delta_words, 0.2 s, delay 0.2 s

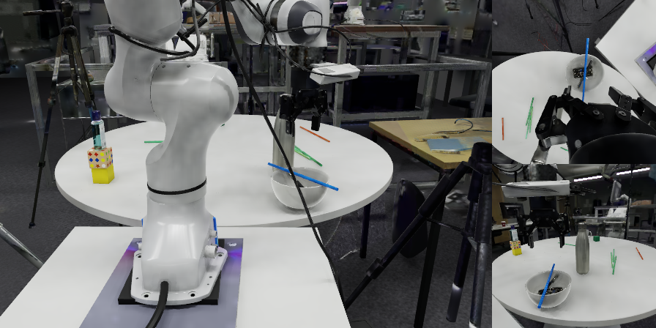R 143 279 1007, 0 100 0, -77 0 -63, 87. Camera 478, 0 34 94, 100 0 0

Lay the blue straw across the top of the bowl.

done
